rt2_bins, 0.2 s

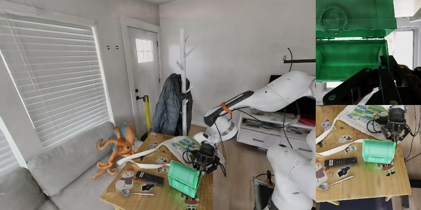R 354 147 107, 6 96 -26, -100 6 0, 9. Camera 262 590 615, 50 -79 -35, -86 -51 -6

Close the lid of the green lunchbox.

0 128 128 128 127 128 128 138
